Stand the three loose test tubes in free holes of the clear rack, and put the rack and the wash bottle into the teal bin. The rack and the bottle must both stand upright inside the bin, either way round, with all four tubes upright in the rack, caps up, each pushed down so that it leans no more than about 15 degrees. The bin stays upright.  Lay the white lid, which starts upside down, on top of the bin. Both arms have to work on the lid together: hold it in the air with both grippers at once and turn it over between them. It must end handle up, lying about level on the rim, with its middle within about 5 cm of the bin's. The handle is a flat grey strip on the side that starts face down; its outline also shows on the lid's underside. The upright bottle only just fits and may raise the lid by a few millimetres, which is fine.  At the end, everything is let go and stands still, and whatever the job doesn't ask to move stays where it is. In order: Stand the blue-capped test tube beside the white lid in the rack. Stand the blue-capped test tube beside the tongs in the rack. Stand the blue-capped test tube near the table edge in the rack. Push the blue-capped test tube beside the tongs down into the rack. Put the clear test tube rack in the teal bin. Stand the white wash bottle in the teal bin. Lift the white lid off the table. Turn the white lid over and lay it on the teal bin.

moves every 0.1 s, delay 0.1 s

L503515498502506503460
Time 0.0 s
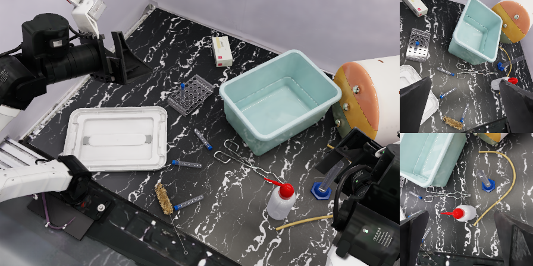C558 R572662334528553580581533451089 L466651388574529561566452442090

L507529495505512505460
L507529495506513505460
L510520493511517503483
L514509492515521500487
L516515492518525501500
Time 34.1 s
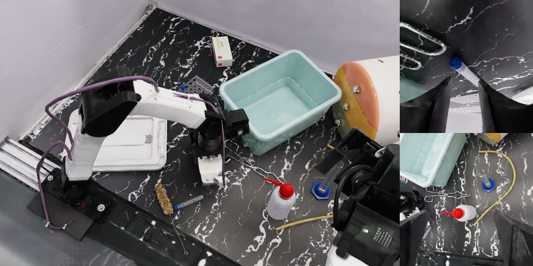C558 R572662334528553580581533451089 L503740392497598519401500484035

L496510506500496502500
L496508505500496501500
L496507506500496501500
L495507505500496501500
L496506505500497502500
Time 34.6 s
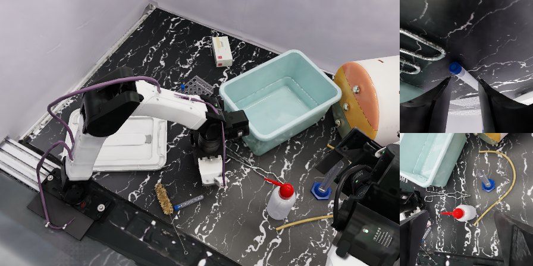C558 R572662334528553580581533451089 L503741392497598519401500483035

L497504503
L499502501
hold
L502497501
L502497500
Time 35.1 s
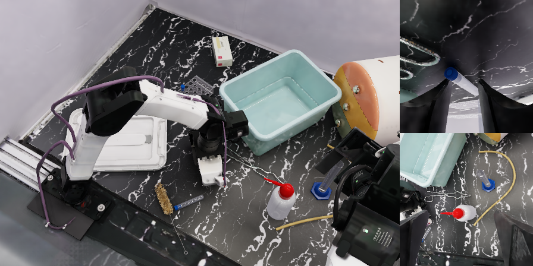C558 R572662334528553580581533451089 L502743393495598519402499481035

L502497500
L502498500
L502498500
L502498500
L502498500
L502498500
L502498500500500499466
L502498500500500499466
L502498500500500499479
L502498500500500499491
L502498500500500499491
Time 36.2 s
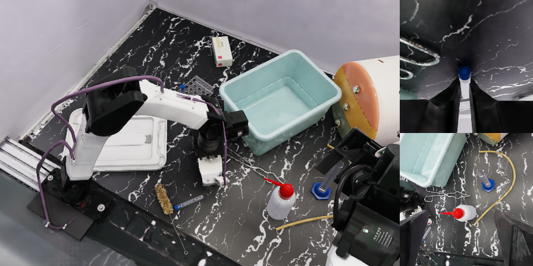C558 R572662334528553580581533451089 L502743393495598519402499481010

L501498500500500499491
L501498500
hold
L499484501500499498491
L498470502499498497491
L496465504495494491491
L493464506492490485491
L486472507488487483491
L480482506486486483491
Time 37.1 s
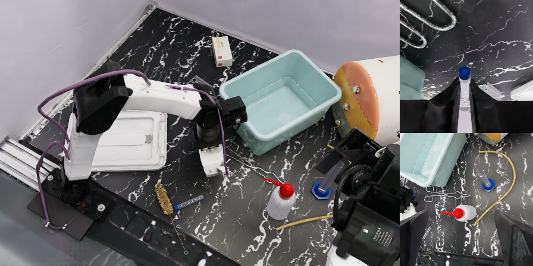C558 R572662334528553580581533451089 L503733396505598517404509475010

L477491504485486484491
L479493504485485483491
L483491506486485481491
L486488506486485479491
L488489506486485479491
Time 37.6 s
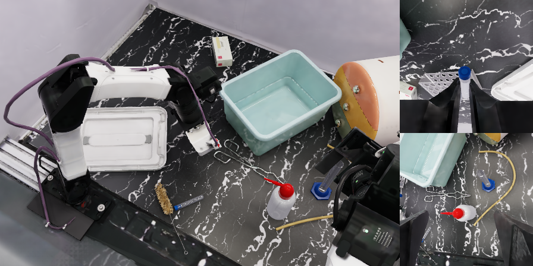C558 R572662334528553580581533451089 L493726402523597507414524455010

L489489506486486478491
L491491506486486478491
L492491506486486478491
L495490507486486478491
L496490507487486477491
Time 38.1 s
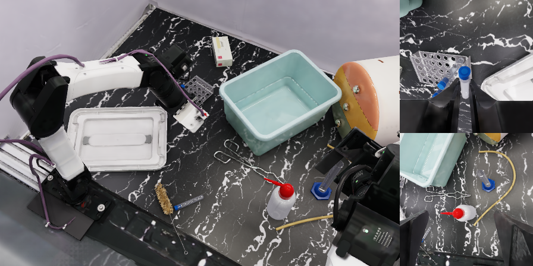C558 R572662334528553580581533451089 L487720408544590504433535434010

L497491508487486477491
L497491508487486477491
L499490509487486476491
L498491510488486476491
L498492510488486476491
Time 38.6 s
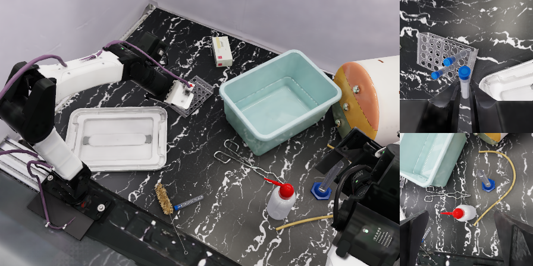C558 R572662334528553580581533451089 L482716414563578506459540418010

L499491511488486476491
L501492511489486475491
L501492511489486475491
L502492510489486475491
L503491511490486475491
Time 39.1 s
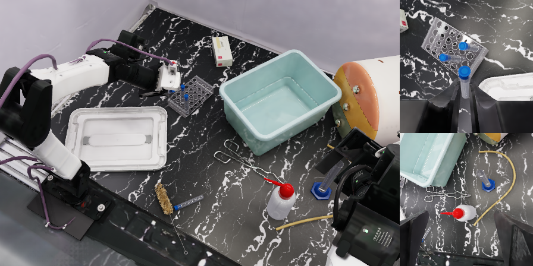C558 R572662334528553580581533451089 L477716420577563514488535407010

L505491511490487475491
L505492511490487475491
L506492512491486475491
L506494512491486475491
L507494511492487476491
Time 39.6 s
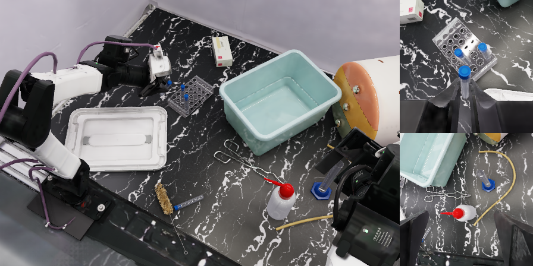C558 R572662334528553580581533451089 L476716425586545525516523404010

L508493512493488477491
L507495511494490480491
L508496509494491482491
L507497509494491482491
L507498508495491483491
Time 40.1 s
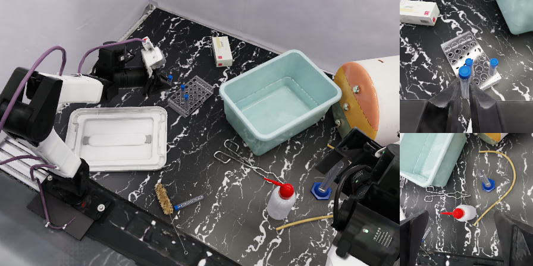C558 R572662334528553580581533451089 L478715428589529535535508407010

L505499506497493488491
L503498504499496492491
L502496502502498495491
L501499500502499497491
L500503499
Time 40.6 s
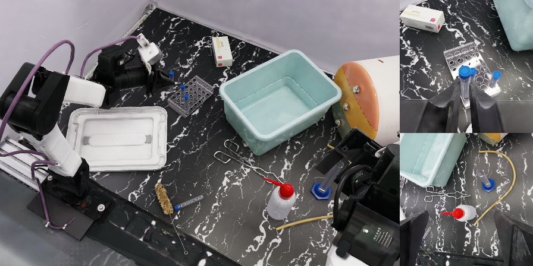C558 R572662334528553580581533451089 L479714431589521540541500409010

L500505498
L500505498
L500503499
hold
hold
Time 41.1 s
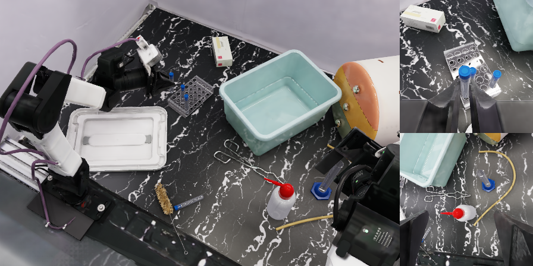C558 R572662334528553580581533451089 L479715431589519541542500409010

hold
hold
L500502499
L501506499500500498491
L503511499501500496491
L503514500501500496491
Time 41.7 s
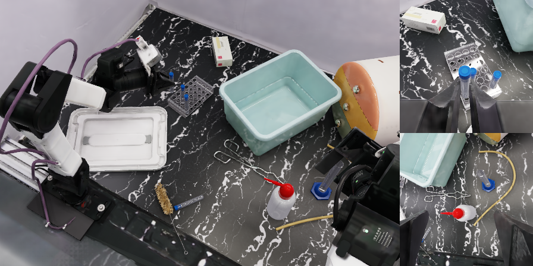C558 R572662334528553580581533451089 L479716430589518541542500409010

L503511501501500496491
L502504503503500497491
L502502503504500497491
L501507501503501498491
L501510500
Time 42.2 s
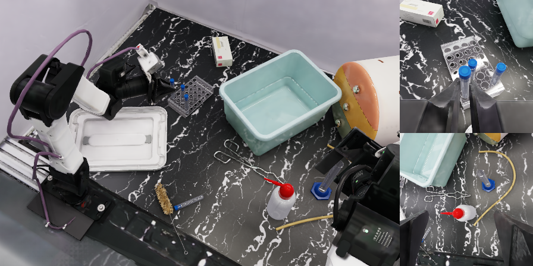C558 R572662334528553580581533451089 L479721430589517542543499410010

L501508500
L502504500
L502502500503501499491
L502504500
L501506500
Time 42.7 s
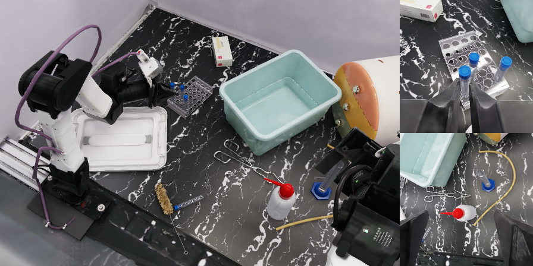C558 R572662334528553580581533451089 L479726430589516542543499410010

L501506501
L501504501
hold
hold
L501498500
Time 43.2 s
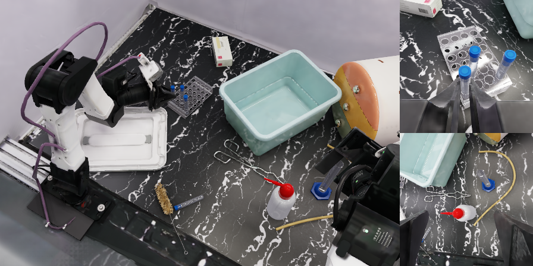C558 R572662334528553580581533451089 L479729430589516542543499410010

L501498500
hold
hold
hold
hold
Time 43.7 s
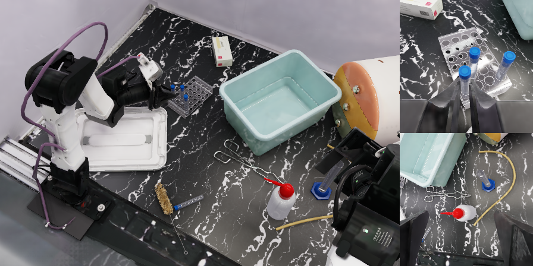C558 R572662334528553580581533451089 L479729431589515542543500410010

L500500499500501500525
L500500499500501500525
L500500499500501500522
hold
hold
hold
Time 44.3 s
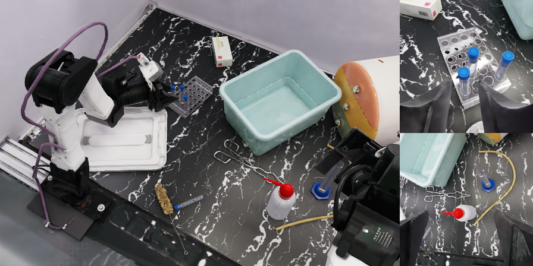C558 R572662334528553580581533451089 L479728430590515542542500409035

hold
L491490497499500500500
L481479494498499501500
L473485483494498506500
L470493476490497511500
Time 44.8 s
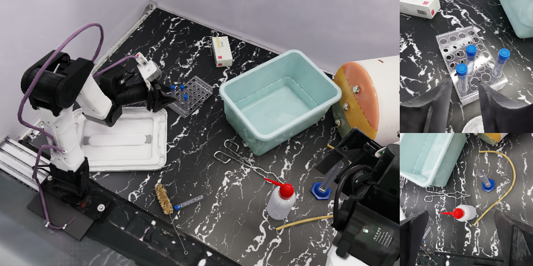C558 R572662334528553580581533451089 L477726429590516541542499409035

L475515464484497515500
L478534456478496519500
L482537464480495517500
L484529462484493517500
L486520459488493516500
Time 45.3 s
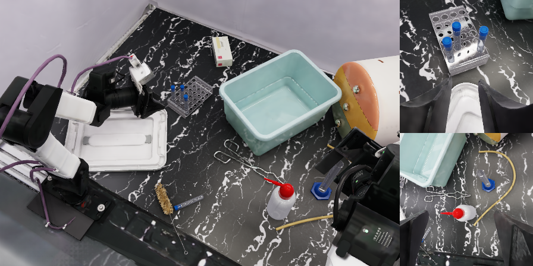C558 R572662334528553580581533451089 L470725418586532541544495411035

L486514454490492517500
L489509454492490516500
L490512454492488516500
L489516453491486516500
L491516456491485515500
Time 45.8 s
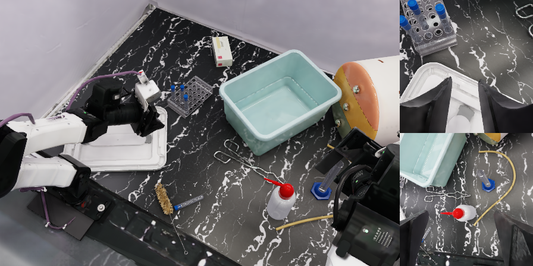C558 R572662334528553580581533451089 L471724403581543541546499411035

L493514460492485513500
L494514466493485511500
L496511469494485509500
L499506471495486507500
L503501472496487504500
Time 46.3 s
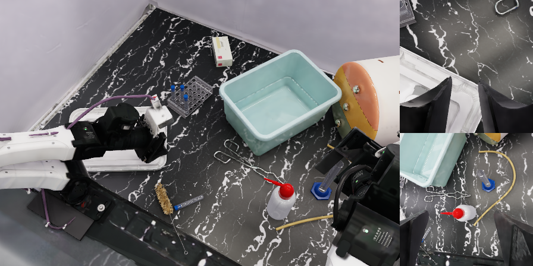C558 R572662334528553580581533451089 L475728381574556538546499411035

L507497472497489503500
L511494473497490502500
L513493472497491502500
L514493472498493502500
L514493471499496502500
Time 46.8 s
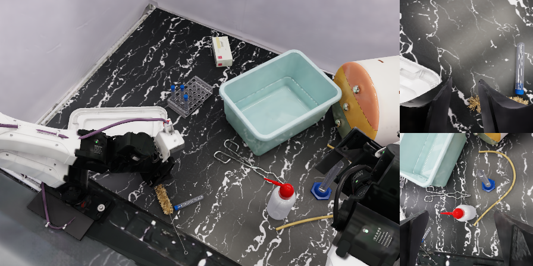C558 R572662334528553580581533451089 L480730364570564533544498410035

L514493473499497502500
L510492483500496501500
L510492487500495501500
L509492490501494500500
L509493489501495501500
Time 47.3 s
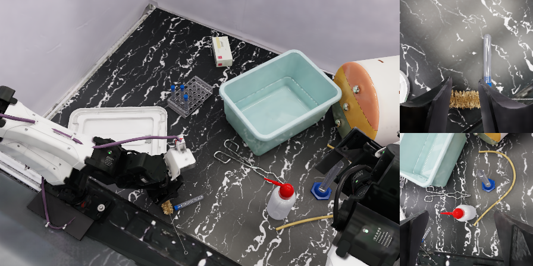C558 R572662334528553580581533451089 L484731352567569527540498408035

L508493490501495500500
L507492494502494500500
L506492497502494499500
L506492498502494499500
L505492499502494499500
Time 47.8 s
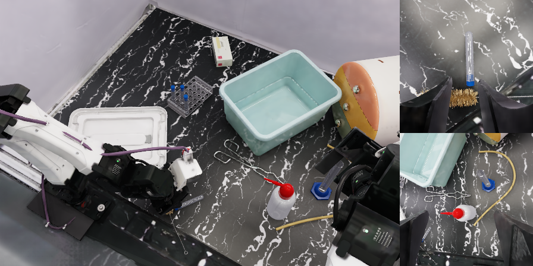C558 R572662334528553580581533451089 L487732346566571526538498408035

L506492498502495499500
L506492498502495499500
L505492502503495498500
L504491504503495498500
L503491506503494498500
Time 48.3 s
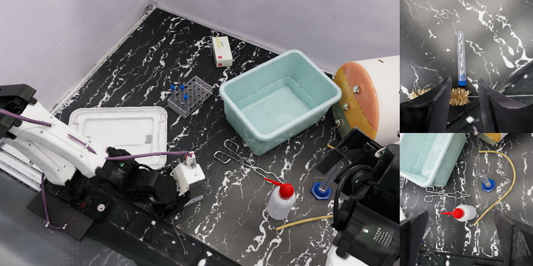C558 R572662334528553580581533451089 L488732343565572525538498408035

L503491506503494498500
L503491506503495498500
L503491506503495498500
L503492506502496498500
L501495505502497499500
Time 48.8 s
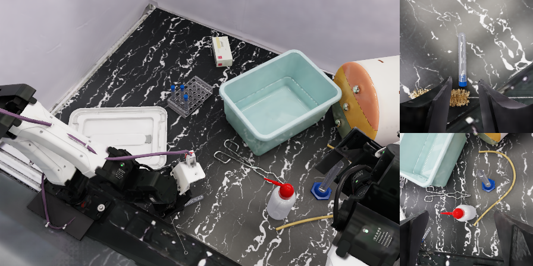C558 R572662334528553580581533451089 L488731344565571527540498408035

L500498503
L500499502
hold
hold
hold
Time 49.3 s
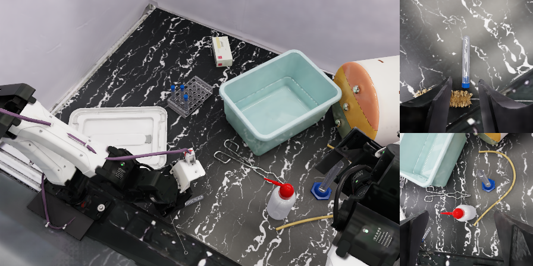C558 R572662334528553580581533451089 L488730345565570530542500409035

L502508501
L504515503
L506520504499500500500
L504520504
L502520504
L501518502
L501518502
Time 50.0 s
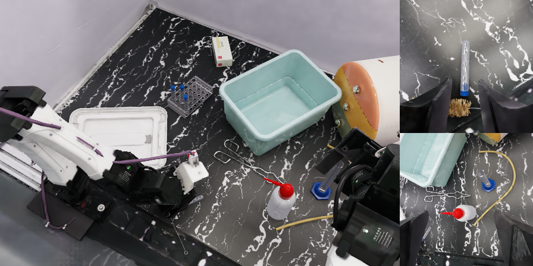C558 R572662334528553580581533451089 L491734345565570531544499410035

L499516502
L499516502
L499516501
L498518502
L497517502499502502500
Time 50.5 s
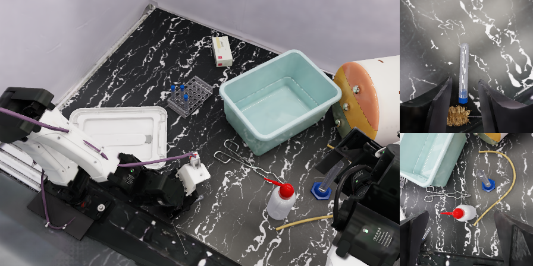C558 R572662334528553580581533451089 L492737346565569531544499410035

L497513501
L497510500
L496509500499502502500
L495509501499502502500
L495509501499502502500
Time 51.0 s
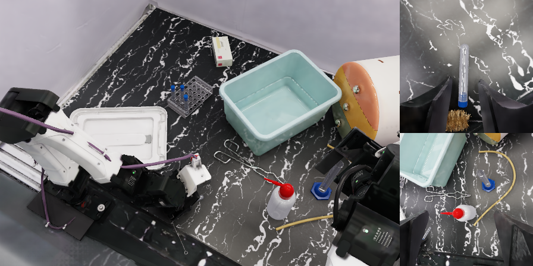C558 R572662334528553580581533451089 L492738346565569532544499410035

L495509501
L497506500
L499503499
hold
hold
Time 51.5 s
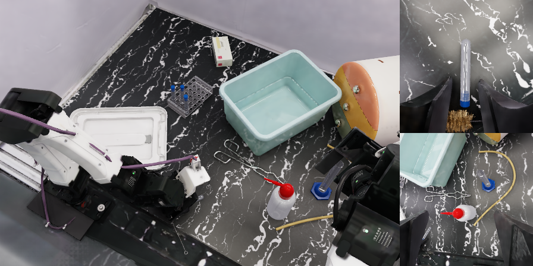C558 R572662334528553580581533451089 L491741346564571530543499410035

hold
hold
L499500501501500500466
L499500501500500500466
L500499501500500500479
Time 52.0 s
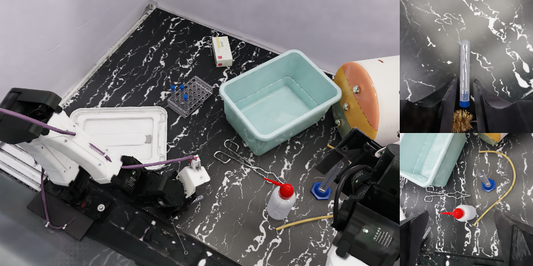C558 R572662334528553580581533451089 L491741346564571529543499410022

L499500501501500500491
L499499500500500500491
L499499500500500500491
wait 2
L504487503499500501491
L509475506498500502491
L512470514491496503491
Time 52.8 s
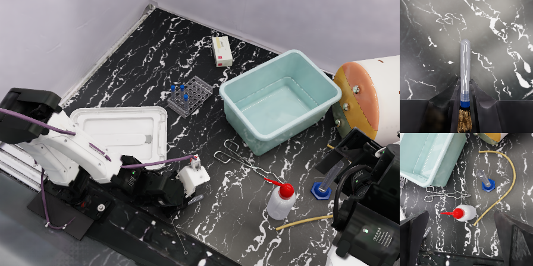C558 R572662334528553580581533451089 L491740347564571530543499410011

L515468518484494501491
L511475526479490502491
L505482528478489502491
L506483528477488502491
L509481528477487500491
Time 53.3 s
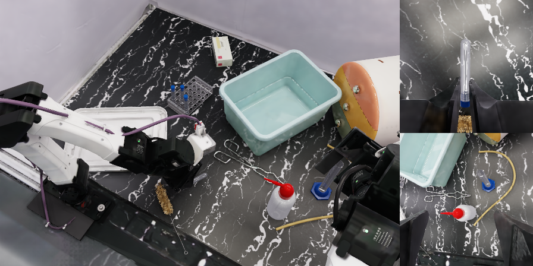C558 R572662334528553580581533451089 L494733358559576527555487417011

L511480528477486499491
L511482528476485499491
L509485527476485500491
L508485527475484499491
L509484527476484499491
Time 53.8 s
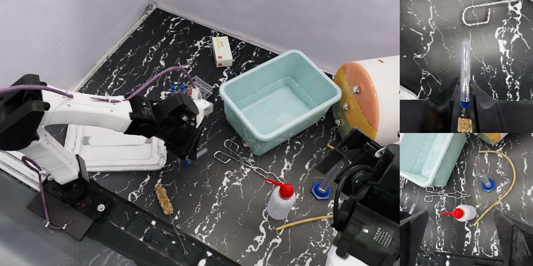C558 R572662334528553580581533451089 L496727376553582521573468439011

L509484527476484499491
L509485526476483499491
L508486526475483499491
L506486525475482499491
L506486525475482498491
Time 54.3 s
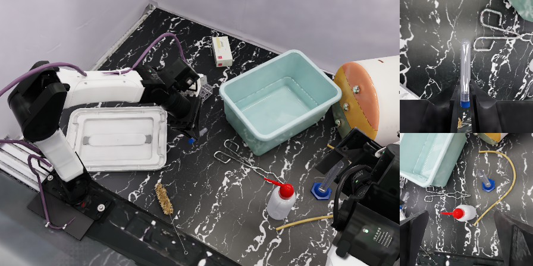C558 R572662334528553580581533451089 L497723390550586513584456468011

L506486524475482498491
L506486524474482498491
L506486524474482498491
L505487523474482498491
L504487522474482499491
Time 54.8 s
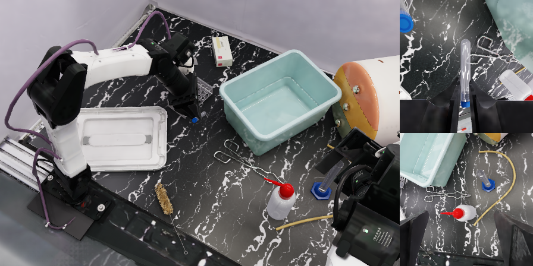C558 R572662334528553580581533451089 L498720404550587503587450500011

L504488522474482499491
L503488522474481498491
L502489521473481498491
L501489520473481498491
L502489520473481498491
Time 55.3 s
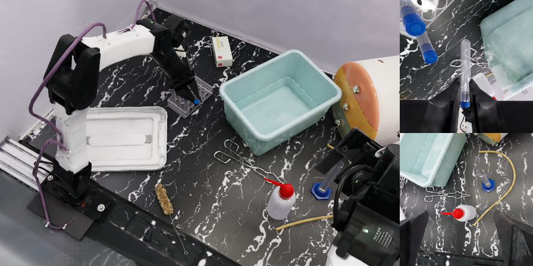C558 R572662334528553580581533451089 L497718416551586494583453532011

L502490521473480498491
L501491522473480498491
L500492523472479498491
L498493523472479498491
L497494521472479497491
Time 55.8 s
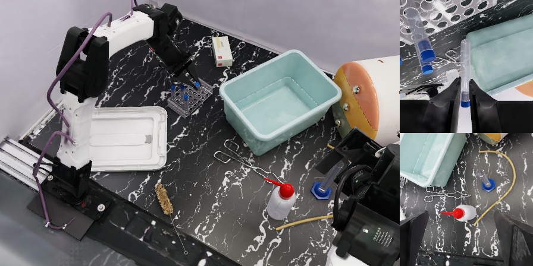C558 R572662334528553580581533451089 L496717428554583486571464561011

L497494519473480497491
L500493512478485497491
L501493509479486497491
L501492507480487497491
L501493507481487497491
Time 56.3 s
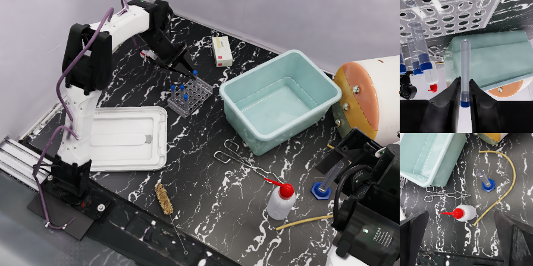C558 R572662334528553580581533451089 L494718437559579481556477580011

L500494507483489497491
L500494505484490497491
L501494505484491497491
L501494505484490497491
L500494506484490497491
